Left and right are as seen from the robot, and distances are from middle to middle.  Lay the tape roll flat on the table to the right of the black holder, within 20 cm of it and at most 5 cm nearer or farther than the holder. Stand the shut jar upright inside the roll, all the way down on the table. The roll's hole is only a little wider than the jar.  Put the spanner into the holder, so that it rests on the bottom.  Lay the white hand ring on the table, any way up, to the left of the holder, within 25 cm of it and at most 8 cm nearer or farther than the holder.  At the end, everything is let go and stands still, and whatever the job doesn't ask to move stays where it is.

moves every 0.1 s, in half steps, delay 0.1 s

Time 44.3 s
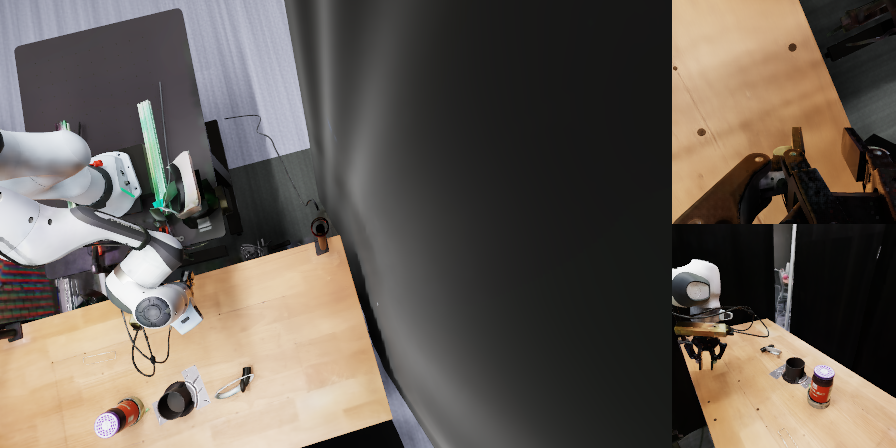C580 R390798251485598511508490599034e336651301

R467500572483432489500
R466510579486436490500
R465518588488440490500
R461534602491452488500
R458546610495460487500
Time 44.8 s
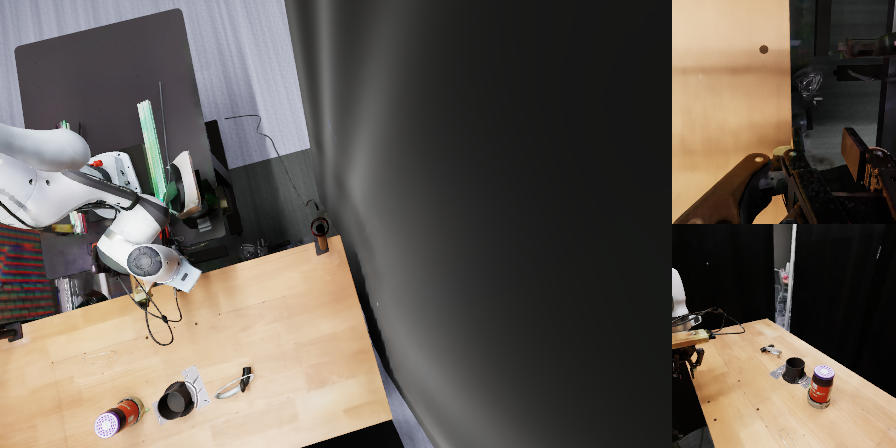C580 R384802268489599500471497596034e333648311

R461550600498470488500
R467550587500476489500
R480540561501482491500
R492534546502488493500
R503524525502496495500
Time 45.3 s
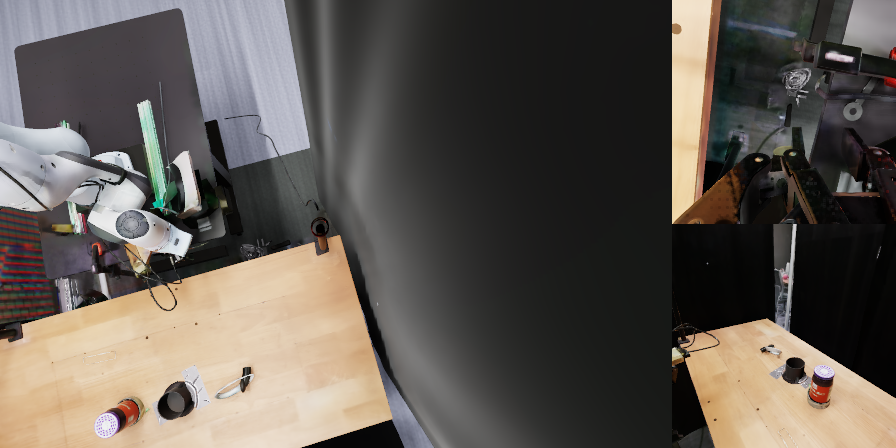C580 R377811285494600498455500589034e333647313

R507516508
R512508498
R514504492
R514502492
R514502492
